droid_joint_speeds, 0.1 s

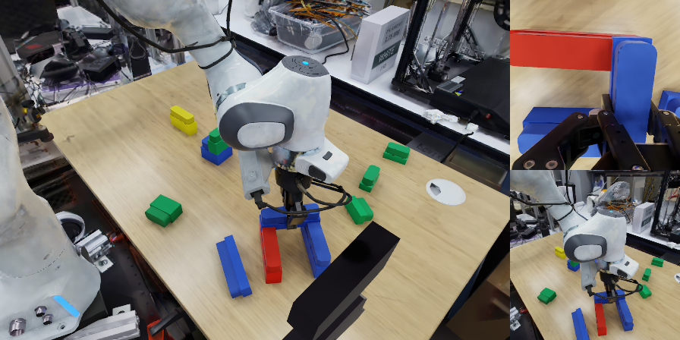R joints -2 8 -14 -144 6 152 4, 449 -138 65, 0 0 -100, 42 91 0, 32. Camera 138 -487 624, 40 62 -68, 84 -54 0

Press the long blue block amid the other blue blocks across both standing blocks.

[0.00, 0.01, 0.01, -0.01, 0.01, 0.02, 0.00, 1.00]
